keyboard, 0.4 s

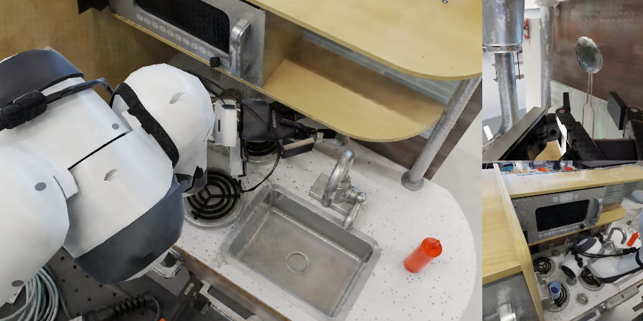R 159 785 543, 100 9 1, -1 0 100, 43. Camera 911, 0 86 51, 100 0 0

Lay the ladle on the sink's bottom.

> d12 f2
